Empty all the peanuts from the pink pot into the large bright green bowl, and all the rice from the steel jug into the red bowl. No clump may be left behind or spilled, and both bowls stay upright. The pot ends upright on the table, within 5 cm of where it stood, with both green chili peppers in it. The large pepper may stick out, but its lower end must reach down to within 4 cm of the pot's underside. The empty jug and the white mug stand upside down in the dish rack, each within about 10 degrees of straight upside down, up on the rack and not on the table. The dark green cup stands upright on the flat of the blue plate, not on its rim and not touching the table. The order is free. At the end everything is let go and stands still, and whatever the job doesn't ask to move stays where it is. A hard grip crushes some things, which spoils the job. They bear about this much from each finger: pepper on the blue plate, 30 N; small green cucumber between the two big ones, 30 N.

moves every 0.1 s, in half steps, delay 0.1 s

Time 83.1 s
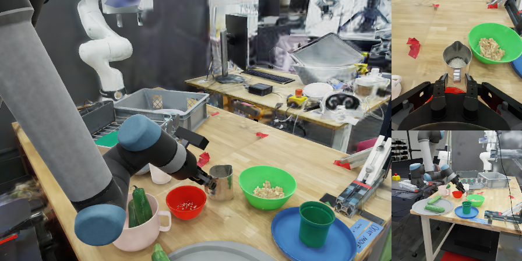C525 R503614402547577544568500427036

R502508498500500500464
R502506498500500500464
R502506498500500500464
R502504498
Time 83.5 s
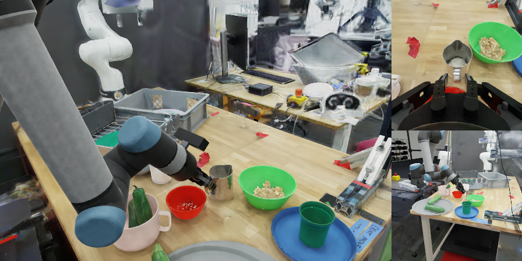C525 R503615402547577544568500427031

R502504498500500500475
R502502498500500500490
R502500498500500500495
R500500498500500500495
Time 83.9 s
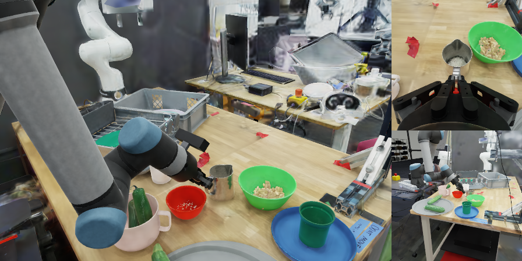C525 R503615402547577544568500427005

R500492500500500500495
R500484500
R498472500
R500462500
R500460500
R498464500
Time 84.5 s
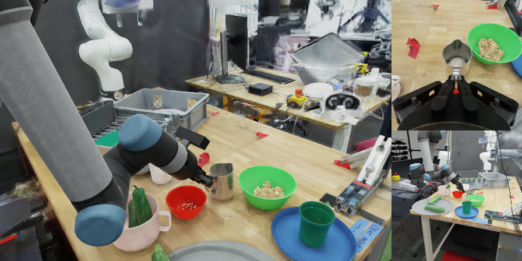C525 R504613402547577544568500427005

R498472500
R498480500
R498488500
R498492500
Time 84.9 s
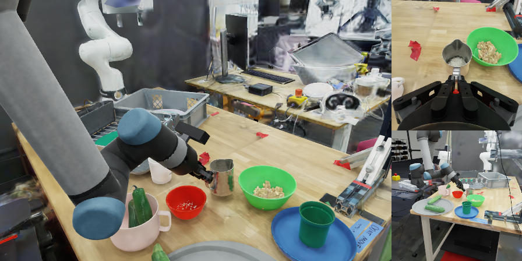C525 R504610402547577544568500427005

R498494500
R498494502
R498496502
hold
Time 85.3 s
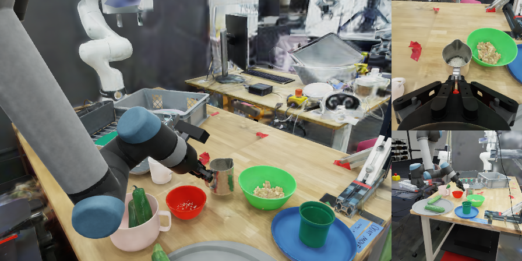C525 R504609402547577544568500427005

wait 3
R500502502500500502495
R500500502502504506495
R502500504505510514495
R506496508507516522495
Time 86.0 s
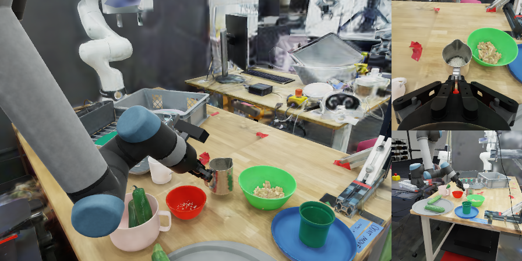C525 R503609402546577544568501426005

R507492510510524531495
R507486514512532539495
R505480518514540545495
R501472520515546553495
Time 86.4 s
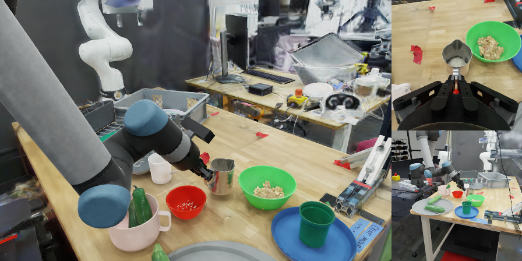C525 R503609403541581543560512421005

R495464522513554559495
R489454521513558563495
R481446523510564567495
R471434520506568568495
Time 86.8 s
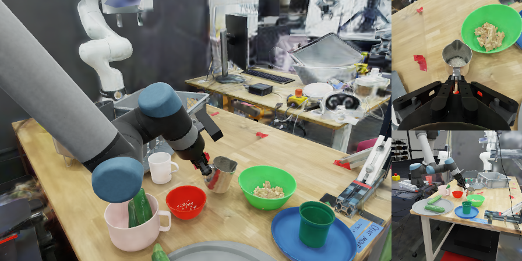C525 R503605406529587540537528412005

R461424520504570570495
R451416517500572570495
R441406515496574570495
R433400512492574568495
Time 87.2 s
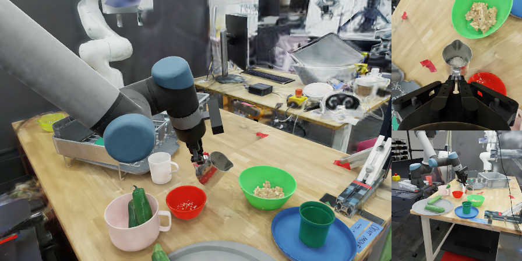C525 R498597408514592536501536407005

R425394508488572565495
R420392504485570561495
R416392501483566557495
R414394497481562551495
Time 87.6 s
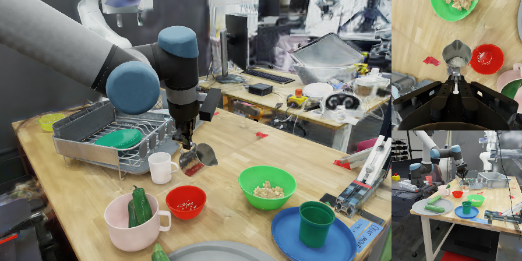C525 R489586409497595530464527411005

R416398495480556545495
R422408494480550539495
R432418492482542533495
R444434493485534525495
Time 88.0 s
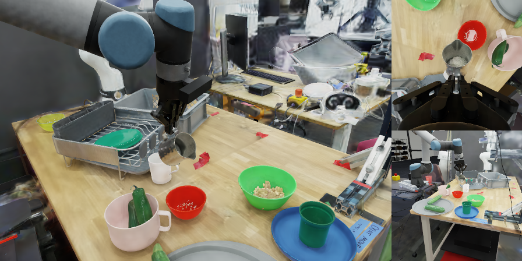C525 R479574409484596525439510421005

R460450496489524517495
R474466497493514512495
R486480499496508506495
R494488500
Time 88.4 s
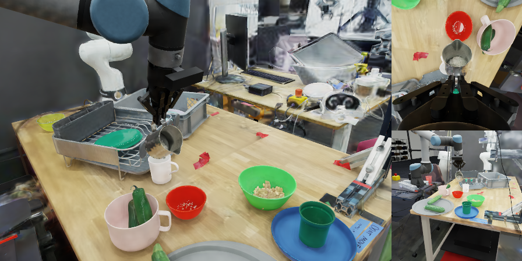C525 R473568408478595522430501429005

R500492500
R502494500
R504496500
R504496500
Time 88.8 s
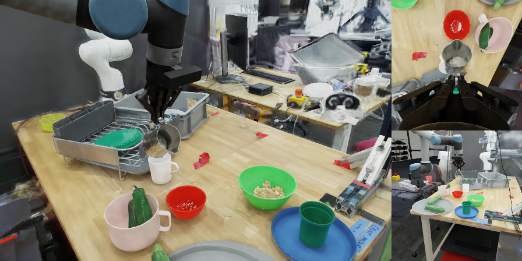C525 R472567408478595521429499429005

hold
hold
hold
hold
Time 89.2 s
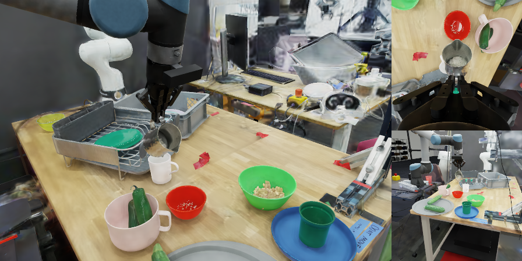C525 R473566408478595522429500429005

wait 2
R502512496506500504495
R504522494510500509495
R506534492511500513495
R509542490513500515495
R509548488515500517495
R509550488515500517495
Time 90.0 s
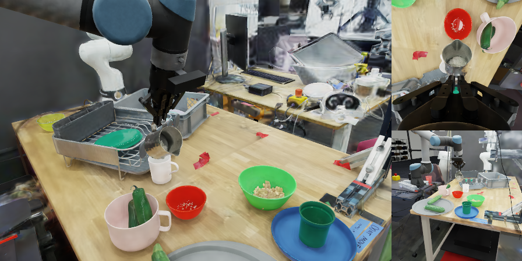C525 R474569407475593525429500429005

R509550486517500517495
R509550486517500517495
R509550486517500517495
R509552486517500519495
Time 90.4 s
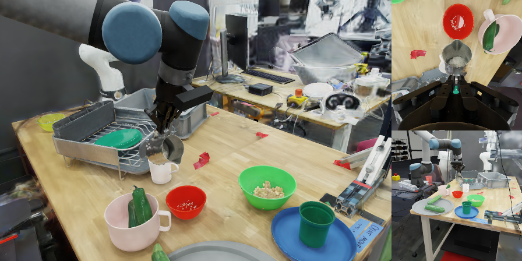C525 R475574406469590532429500429005

R509552486515500519495
R509552486515502519495
R509550486515502519495
R509550486515502517495
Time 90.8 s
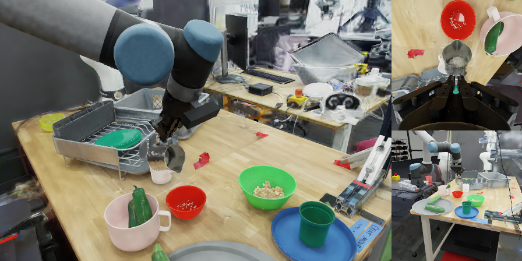C525 R477579405463585537429500429005

R509550488515500517495
R509550488517500517495
R509548486517500519495
R511548487517500519495
